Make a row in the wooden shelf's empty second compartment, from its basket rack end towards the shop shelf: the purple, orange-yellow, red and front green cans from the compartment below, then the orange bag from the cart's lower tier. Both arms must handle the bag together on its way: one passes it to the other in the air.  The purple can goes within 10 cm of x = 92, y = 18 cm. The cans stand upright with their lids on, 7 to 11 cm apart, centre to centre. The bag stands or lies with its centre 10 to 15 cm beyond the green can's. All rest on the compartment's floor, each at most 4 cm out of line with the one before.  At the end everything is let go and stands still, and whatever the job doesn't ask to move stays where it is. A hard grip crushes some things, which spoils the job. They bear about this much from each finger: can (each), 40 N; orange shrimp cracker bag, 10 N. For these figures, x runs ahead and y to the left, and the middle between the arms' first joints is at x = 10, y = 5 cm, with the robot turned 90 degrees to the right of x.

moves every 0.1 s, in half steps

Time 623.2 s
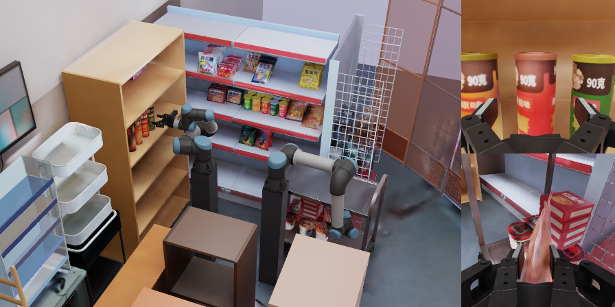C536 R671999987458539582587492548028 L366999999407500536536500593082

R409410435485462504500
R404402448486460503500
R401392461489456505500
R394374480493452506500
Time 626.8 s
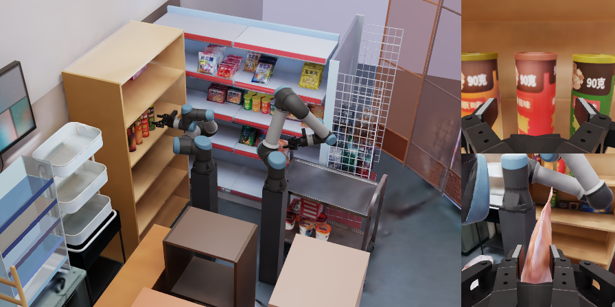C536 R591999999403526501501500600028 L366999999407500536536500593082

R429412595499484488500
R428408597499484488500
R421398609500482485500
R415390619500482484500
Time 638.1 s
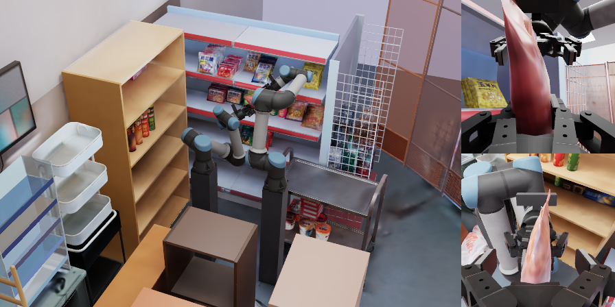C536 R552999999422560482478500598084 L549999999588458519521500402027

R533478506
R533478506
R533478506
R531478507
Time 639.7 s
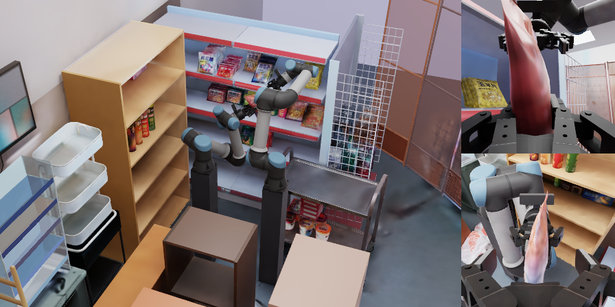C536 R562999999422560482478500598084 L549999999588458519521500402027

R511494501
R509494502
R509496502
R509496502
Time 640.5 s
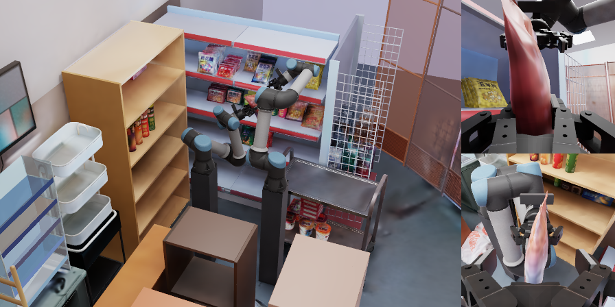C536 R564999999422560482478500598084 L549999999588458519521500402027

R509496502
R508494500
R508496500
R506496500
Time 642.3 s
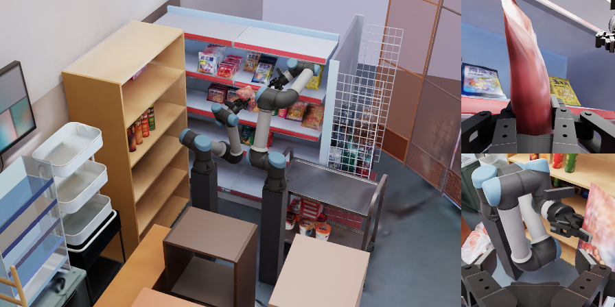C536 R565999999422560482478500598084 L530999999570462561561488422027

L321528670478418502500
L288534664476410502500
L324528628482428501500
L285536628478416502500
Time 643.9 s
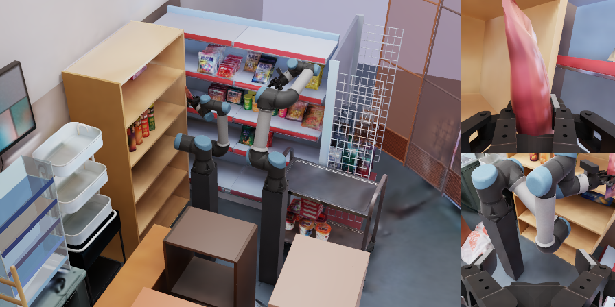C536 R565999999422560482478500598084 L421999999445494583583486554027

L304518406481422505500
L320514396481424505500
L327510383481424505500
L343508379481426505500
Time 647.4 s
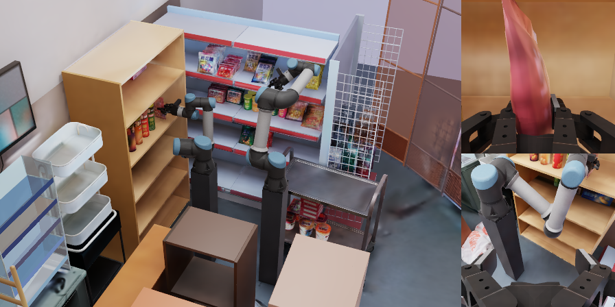C536 R565999999422560482478500598084 L369999999407499537537500593027

L500518502498502500540
L500512500500502500540
L500510500498502500540
L500510500498502499540
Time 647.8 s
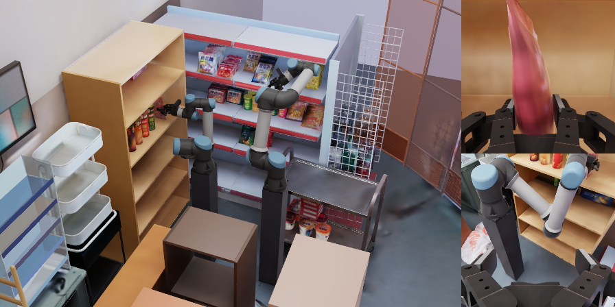C536 R565999999422560482478500598084 L369999999407499537537500593043

L500508500498500499540
L500508500500500498534
L515496494500500500519
L529486491500500500518
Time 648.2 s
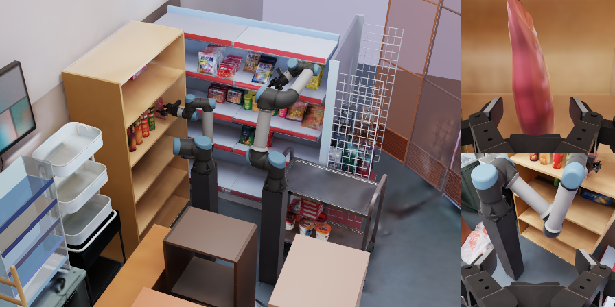C536 R565999999422560482478500598084 L369999999407500537537500593075

L560462476500500500514
L588440465500500500505
L614420454
L633406445
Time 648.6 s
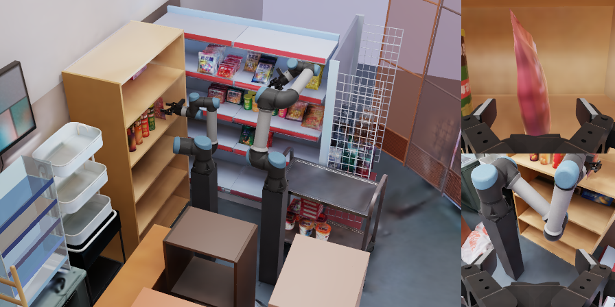C536 R565999999422560482478500598084 L378999999407500537537501593085

L606424456
L576444466
L544466478
L522480488
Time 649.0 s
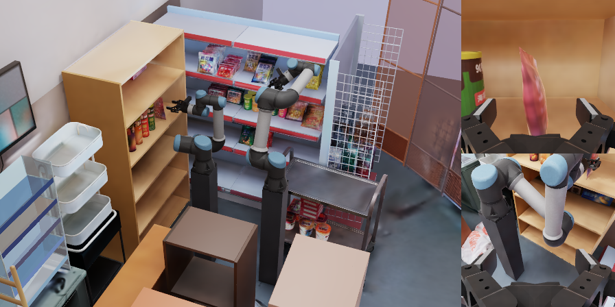C536 R565999999422560482478500598084 L389999999407500537537501593085

L511488493
L505490497
L501494498
L500496498
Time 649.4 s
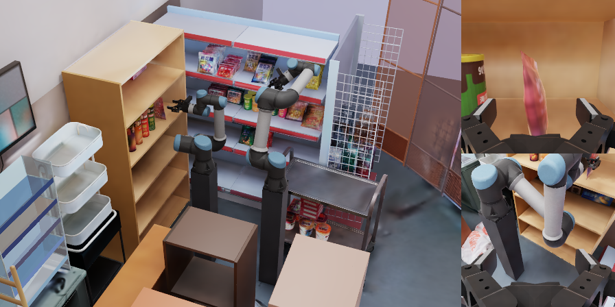C536 R565999999422560482478500598084 L390999999407500537537500593085

hold
hold
hold
hold
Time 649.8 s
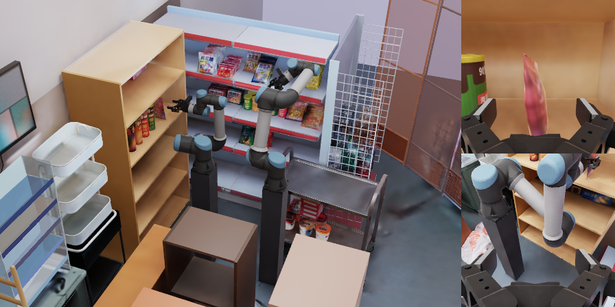C536 R565999999422560482478500598084 L390999999407500537537500593085

hold
hold
hold
hold
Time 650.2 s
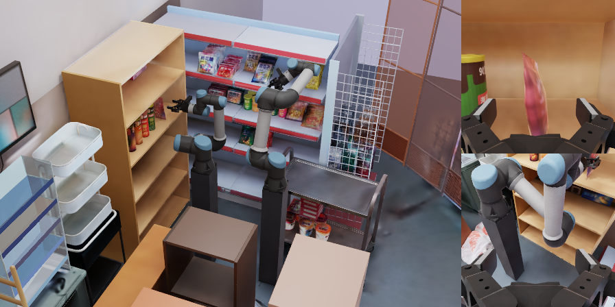C536 R565999999422560482478500598084 L389999999407500537537500593085

hold
hold
hold
hold
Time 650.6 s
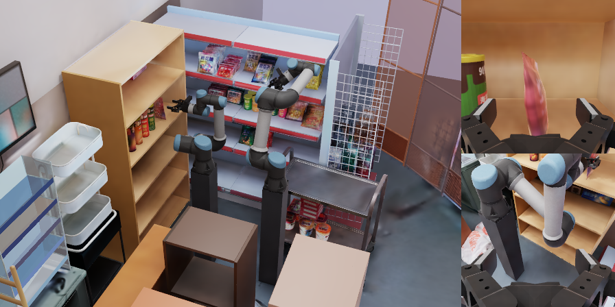C536 R565999999422560482478500598084 L389999999407500537537500593085

done
